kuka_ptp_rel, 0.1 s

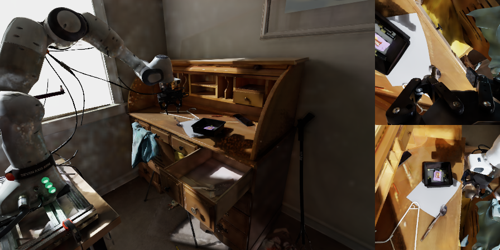R joints 16 31 -21 -104 30 143 -70, 703 -9 490, 23 13 -97, -73 68 -8, 58. Camera -43 -804 847, 69 62 -38, 65 -76 -6

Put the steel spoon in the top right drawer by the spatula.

PTP_REL {A1 0.68, A2 3.67, A3 -0.04, A4 6.02, A5 -1.03, A6 -2.28, A7 1.42}
GRIP(58.5)
